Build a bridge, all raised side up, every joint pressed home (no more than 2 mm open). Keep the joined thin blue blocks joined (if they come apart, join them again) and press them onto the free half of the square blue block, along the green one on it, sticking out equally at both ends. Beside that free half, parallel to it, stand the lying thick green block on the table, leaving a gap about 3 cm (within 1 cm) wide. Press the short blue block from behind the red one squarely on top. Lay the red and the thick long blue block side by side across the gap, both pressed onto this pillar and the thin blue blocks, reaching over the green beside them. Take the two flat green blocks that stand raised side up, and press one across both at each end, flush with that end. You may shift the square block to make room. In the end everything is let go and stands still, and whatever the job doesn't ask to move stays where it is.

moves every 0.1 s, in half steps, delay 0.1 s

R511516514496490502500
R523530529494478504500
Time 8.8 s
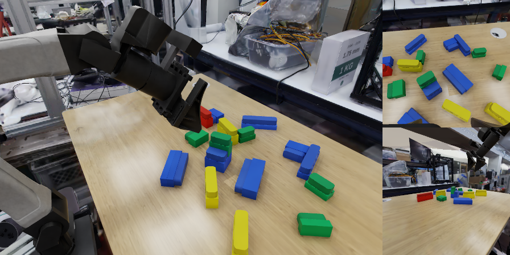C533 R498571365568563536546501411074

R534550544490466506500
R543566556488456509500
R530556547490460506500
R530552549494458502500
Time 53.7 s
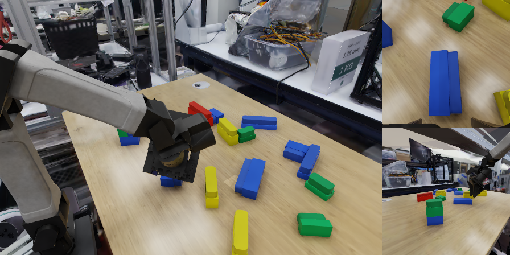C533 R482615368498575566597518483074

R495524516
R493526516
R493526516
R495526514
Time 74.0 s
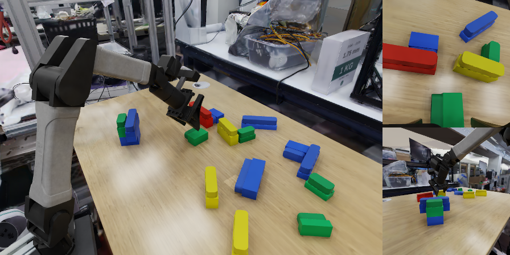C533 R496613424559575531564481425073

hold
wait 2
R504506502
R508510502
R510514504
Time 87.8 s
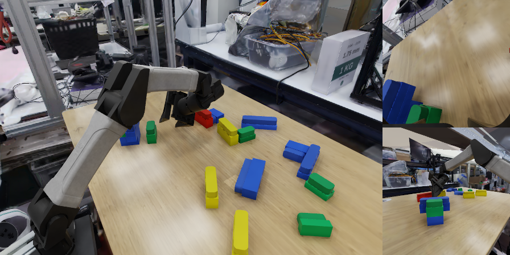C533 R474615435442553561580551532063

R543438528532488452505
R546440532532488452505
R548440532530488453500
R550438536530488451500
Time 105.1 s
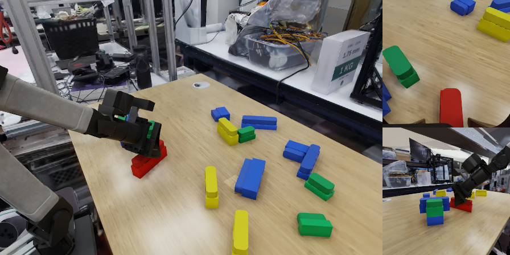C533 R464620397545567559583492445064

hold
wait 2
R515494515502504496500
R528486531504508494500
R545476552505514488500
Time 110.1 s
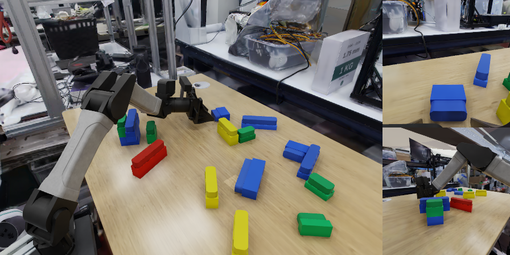C533 R514622458595517524525499403072

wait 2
R506498502
R512500501
R516500503500502500500
R520504501
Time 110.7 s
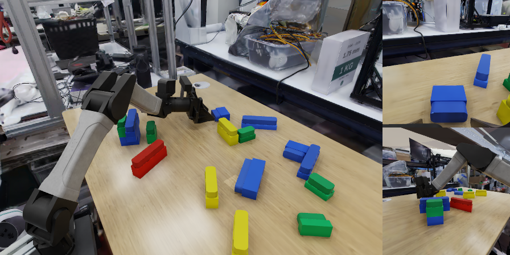C533 R515622459596517524524500403072

R522506499
R524508495
R526508497
R522506499
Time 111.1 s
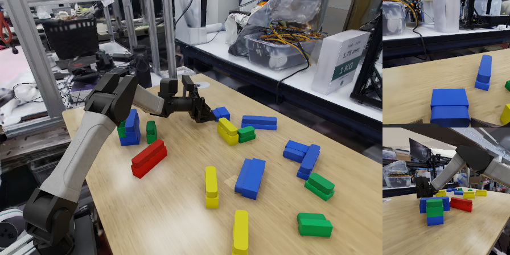C533 R517622459596517523523500403072

R520506501
R520504503
R518504505
R520506505
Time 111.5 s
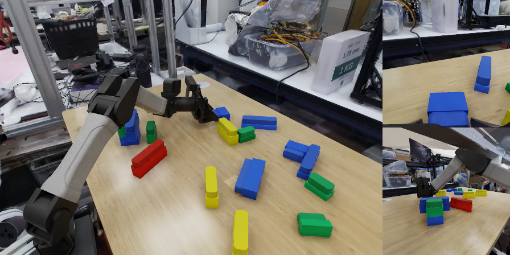C533 R520622459596517521522499402072

R520508503
R516508503
R514508503
R516506503
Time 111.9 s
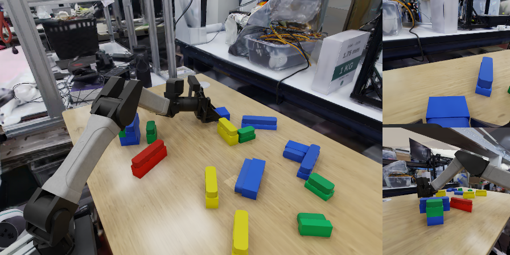C533 R523623460596517521522499402072

R516506505
R516506505
R514506501
R508506502
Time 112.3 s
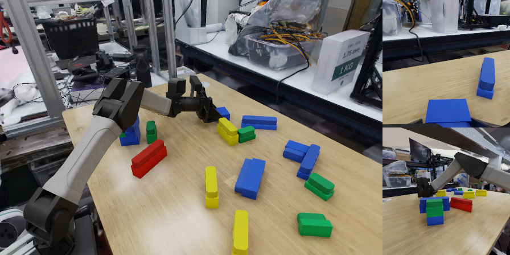C533 R524623460596517521522499402072

R506506502
R504504502
R504504502
R504504502
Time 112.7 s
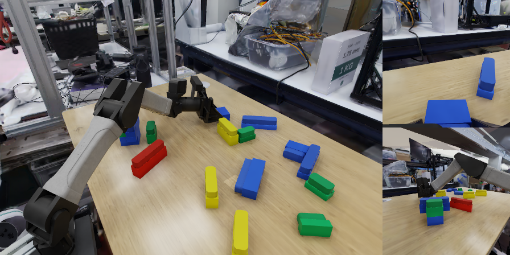C533 R525623460596517521522499402072

R504504502
R504502500
hold
hold
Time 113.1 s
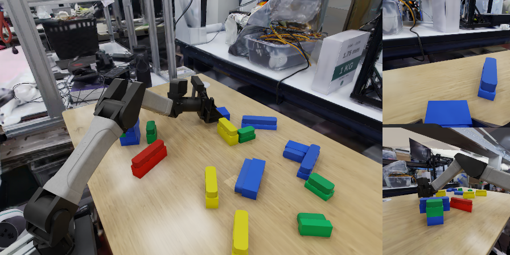C533 R525623460596517523523499403072

R498500500500500500460
R498502500500500500460
R498502500500500500460
R498500500500500500460
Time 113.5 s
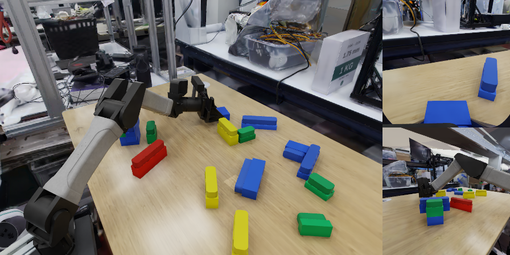C533 R525623460596518523524499403059

R498500500500500500460
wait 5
R492482500490496500490
R486462501480492501490
R478456499466486502490
R470448495454480502490
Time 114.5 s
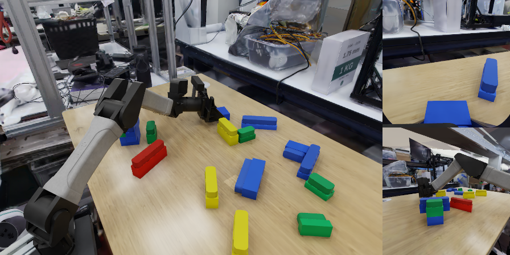C533 R525623460595519524525494403059

R464446496448476502490
R456444498448474502490
R452442500448472500490
R450440498450470500490
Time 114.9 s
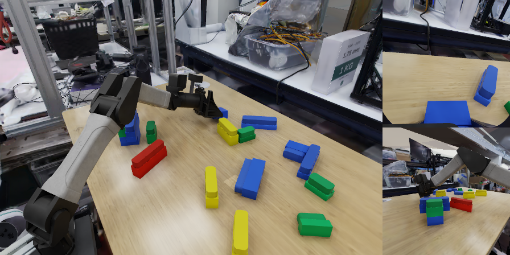C533 R521621459592528527535470411059

R452440496452468500490
R454438492452468500490
R455436490454468498490
R455436490454468498490
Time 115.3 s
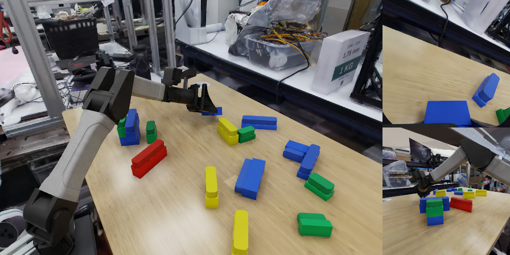C533 R516618458588536532546452425059

R453438488454466498490
R451440490456466498490
R451442486456464498490
R451442486456464498490
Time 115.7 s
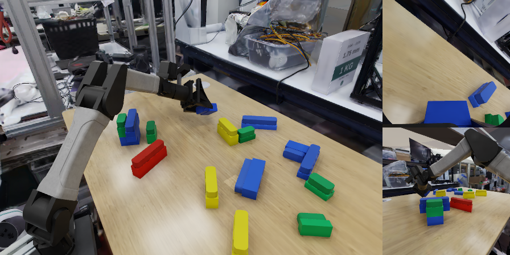C533 R509614456582545535558436449059

R453442484456464498490
R453442484458462498490
R453442482458462498490
R451444480458462500490
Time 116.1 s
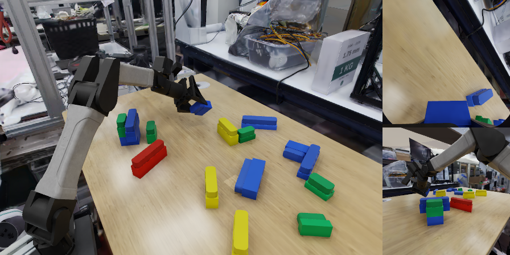C533 R504612454576553537564428472059

R451446480460460500490
R451448480460460500490
R451450478460458500490
R449450478460458500490
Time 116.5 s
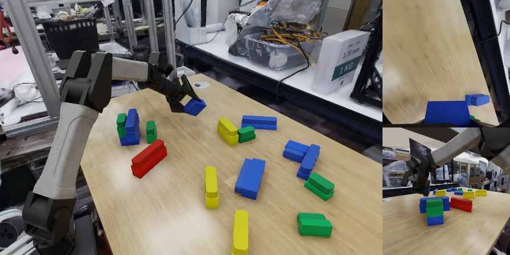C533 R498609451568563538567426504059

R449454476460458500490
R449454476462458500490
R449458476462456500490
R449458474464456502490
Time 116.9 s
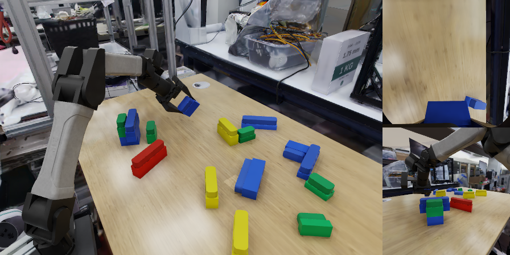C533 R492607447560572536564430532059

R449460472464456502490
R449460472464456502490
R447462473466454504490
R447464473466454504490
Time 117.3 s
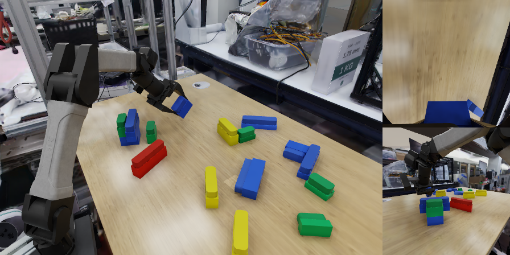C533 R486606444551579532556440557059

R447466471466454504490
R447468471466454506490
R445470471468452506490
R444472469468452508490
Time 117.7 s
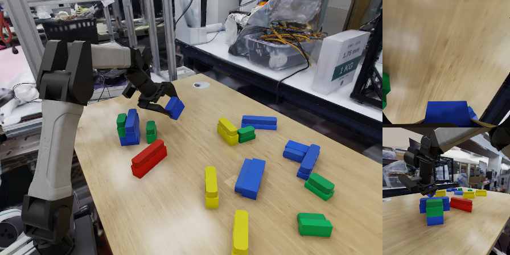C533 R480605441543586528546453575059

R444472467468452508490
R444472469470452507490
R444474467470452509490
R442478465470452509490
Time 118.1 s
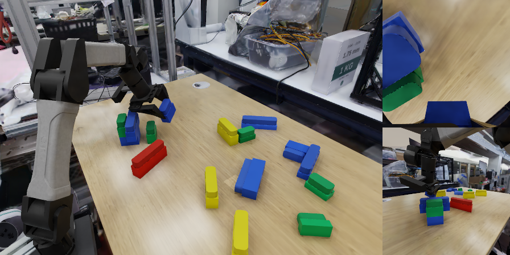C533 R473605437534592520529469591059

R444480465473454511490
R448480468477458511490
R457480472482464509490
R469476481490476506490
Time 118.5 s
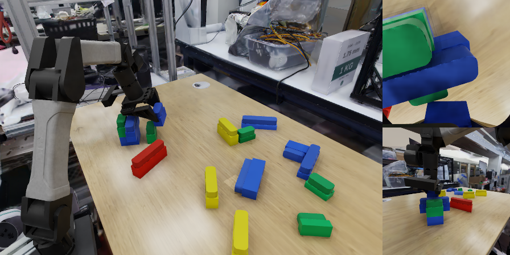C533 R467607432525596511511485598059

R473474483494480504490
R473474487496482504490
R473474487496482504490
R471476485496482504490
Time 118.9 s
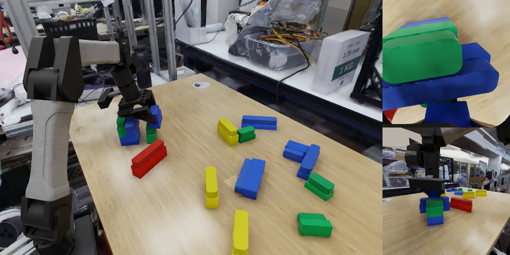C533 R464607430521597507502492600059

R471476485494482506490
R473478485496482506490
R479476489498486504490
R484474495502492502490
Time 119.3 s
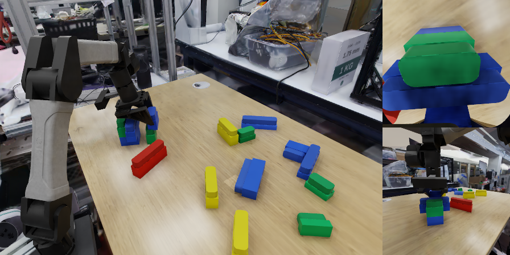C533 R462608428519598503494498600059

R486474497504494502490
R488472499506496502490
R488472499506496502490
R488472499506498500490
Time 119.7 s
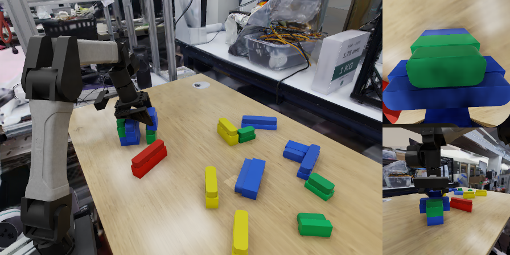C533 R461608428518598503493499600059

R490474498506498500490
R494482500
R500494498
R502504498
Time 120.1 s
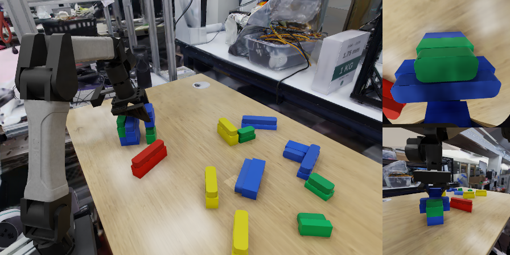C533 R460604428517598506491495600059

R502506498
R502504502
R502502502
R502502502
R502502502
R502502502
R502502502
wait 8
R500508502498500500490
R500514502496502500490
R498518502
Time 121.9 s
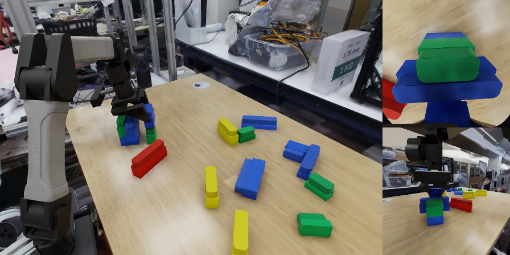C533 R460605428517598505491496600059

R500520500494502500490
R500520496494502500490
R500518498494502500490
R498518496494502500490
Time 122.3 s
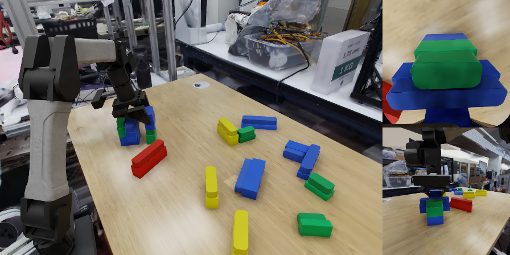C533 R460607428517599503491498600059

R498520496494502500490
R498518496494502500490
R498520498
R498522498500500500490
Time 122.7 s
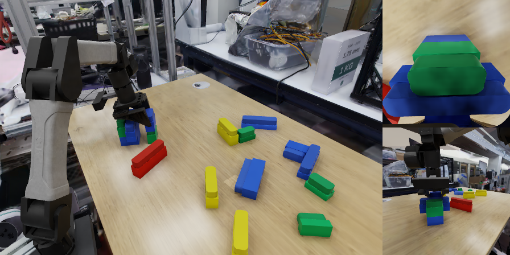C533 R460609428516599501492500600059

R500520500
R498522498
R496522496
R496518494
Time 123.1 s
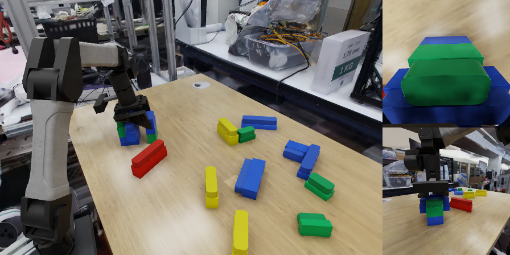C533 R460612428517599501492501600059

R496516494
R494520492
R494522494
R494522492
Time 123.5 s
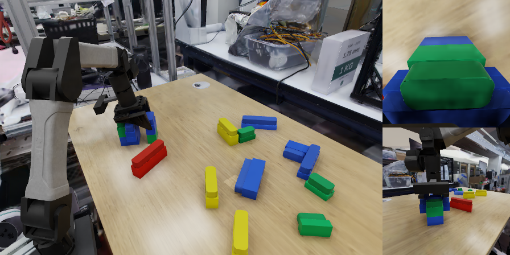C533 R460612428517599502491500600059

R496516494
R496510496
R498506498
R498500498
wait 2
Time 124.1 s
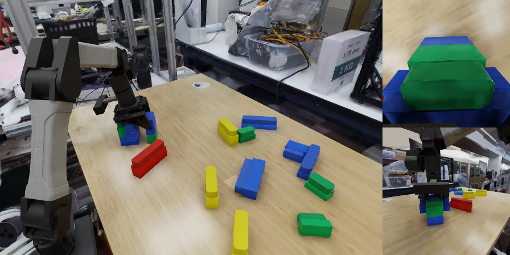C533 R460612428517598502491500600059

hold
R498504498
R498504498
hold
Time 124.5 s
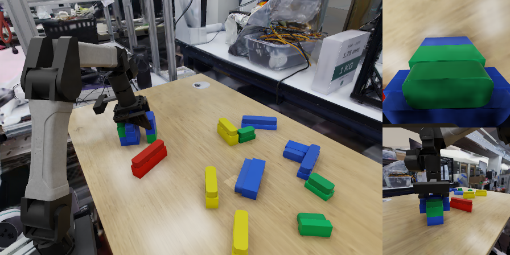C533 R460612428517599501491500600059

hold
hold
hold
R500500500502502500516
R500500500500502500516
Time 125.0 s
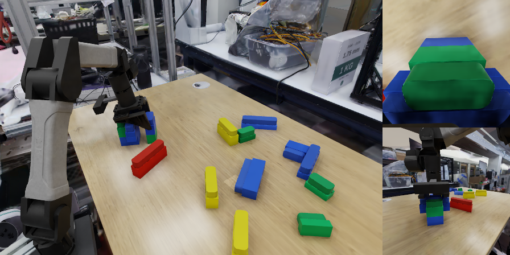C533 R459612428517599501491500600059

R500500500500502500515
hold
hold
hold
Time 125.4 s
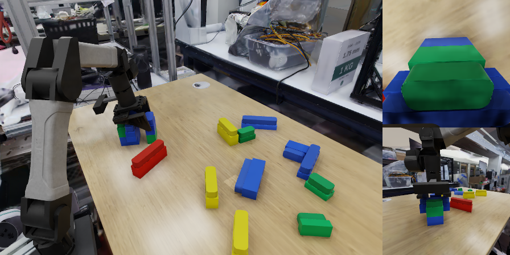C533 R459612428517599501492500600074

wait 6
R498494500500498500500
R494488500
R490480500
R486474501
R480468499
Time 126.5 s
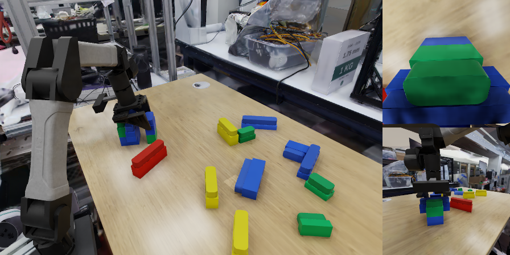C533 R459611428517599501492500600074

R476464497
R474452491504502500500
R473438487506508500500
R487442479514522501500
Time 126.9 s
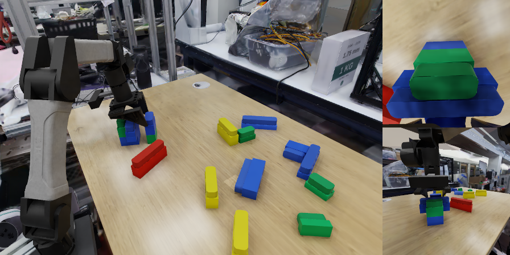C533 R456607428516599500493501600074

R499442472522534501500
R510452467528544501500
R514466463528548503500
R520480465528550503500
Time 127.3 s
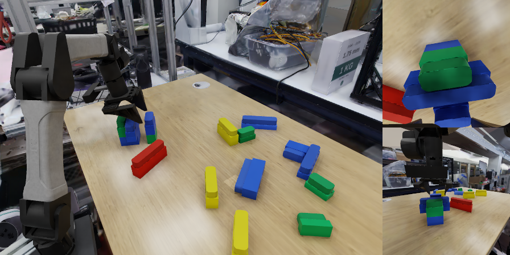C533 R455602424516599505507494600074

R525486469530550505500
R523486469532550504500
R519482473534550504500
R517480475536550504500
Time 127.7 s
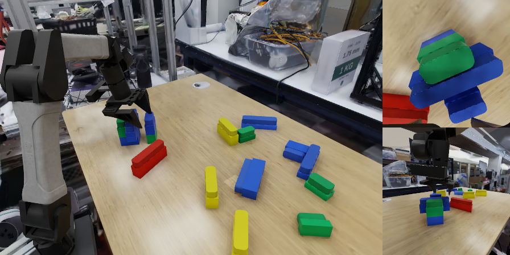C533 R458602418517598510531486594074

R515482475536550504500
R515488473536550504500
R513490473536550504500
R513490475536550506494
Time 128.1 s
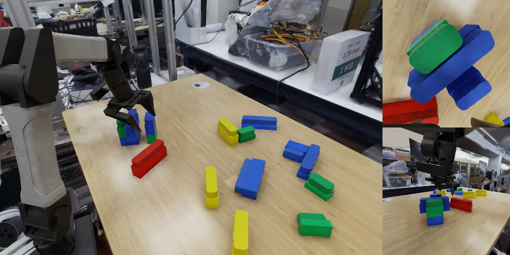C533 R460602413518597518553475581074

R511490477536550506494
R511492477536550506494
R509494476536548508500
R507496476536548508492
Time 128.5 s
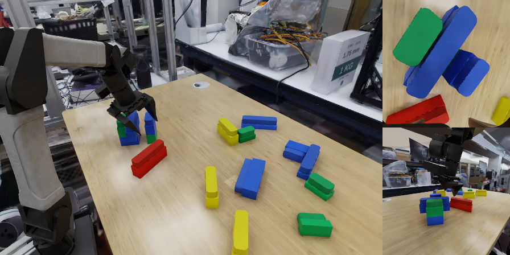C533 R462603408521594526573467560060

R507496476536548508500
R505496478536548508492
R503496480539548510500
R503498480539546510500
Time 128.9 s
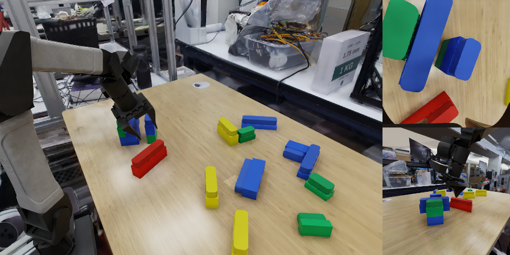C533 R462605403523592532585465540054

R503498480539546510500
R501500482539546512500
R501500484539546512500
R499502484539546512500
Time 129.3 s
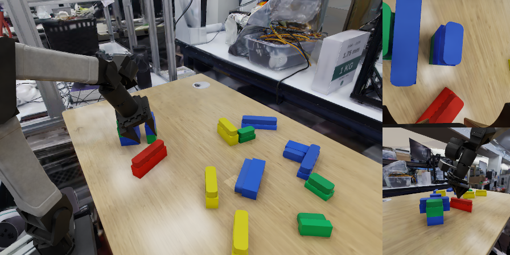C533 R462607399527588540594467511053

R499502484539544512500
R497504484539544512500
R499502486539544512500
R499504488541544514500
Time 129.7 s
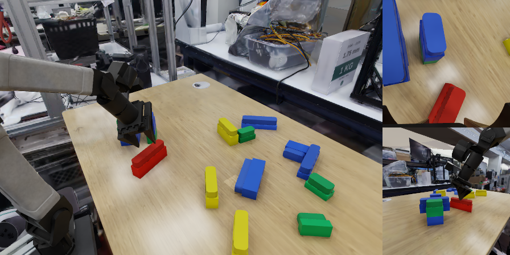C533 R462609395531584546595473485053

R499502488541542514500
R500498494533530510500
R498496496530528509500
R498498500530526509500
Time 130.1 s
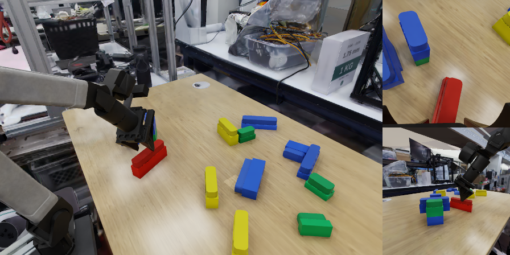C533 R461611392534580550593482467053

R498502494528526509500
R498504490528528509500
R500500492530528509500
R500500492530526509500
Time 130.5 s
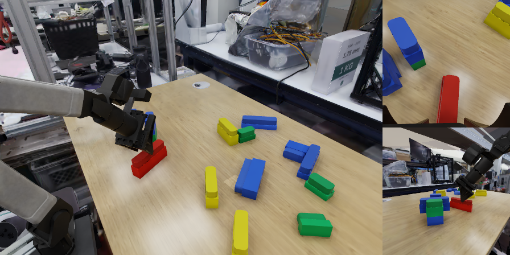C533 R460612391536576554588490454053

R502496496522520505500
R502494500516512501500
R502492504512506499500
R502494500508502498500
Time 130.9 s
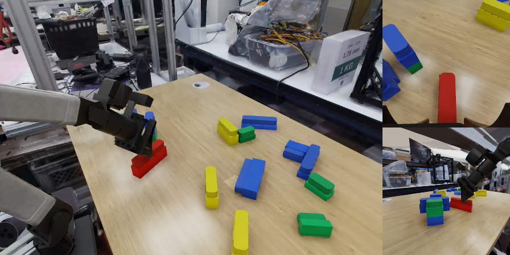C533 R460612390539573556584498445053

R500496498508502498500
R500496496506502498500
R500498496
hold
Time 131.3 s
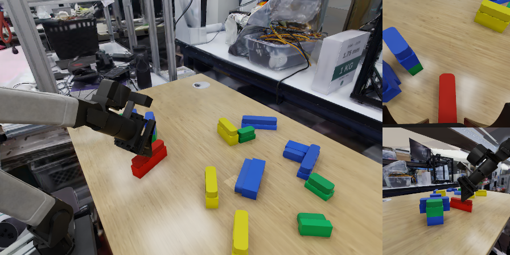C533 R460612390540572557583499444053

hold
hold
hold
hold
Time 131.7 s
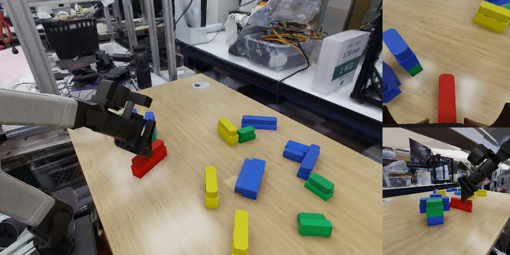C533 R460612390540571558583499444053

hold
R502504502
R506508506
R508512510
R509518512
R507522512
R507522512
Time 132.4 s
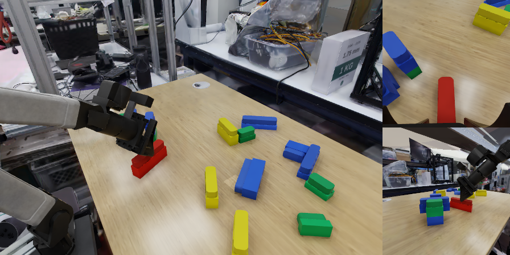C533 R462613392541570558583499444053

R507522512
R509522514
R509522514
R509522514
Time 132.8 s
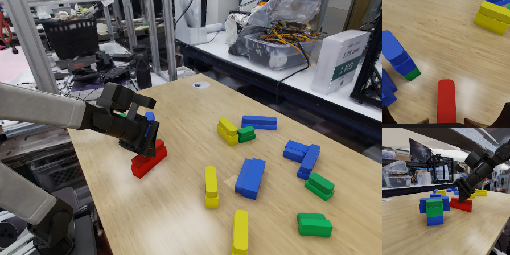C533 R463615393541570558583499444053

R507520514
R504514510
R504514510
R507516512
